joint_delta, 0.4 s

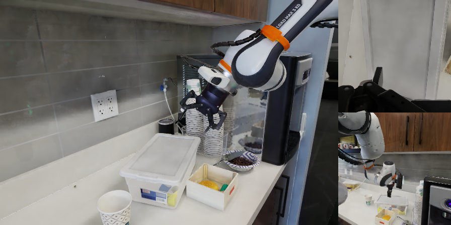R joints -104 22 95 -151 -11 175 -118, 538 6 226, 49 25 -84, -77 -33 -55, 88. Camera 113 550 488, 67 -69 -29, -72 -69 -3

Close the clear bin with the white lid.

R463498532492486505507501
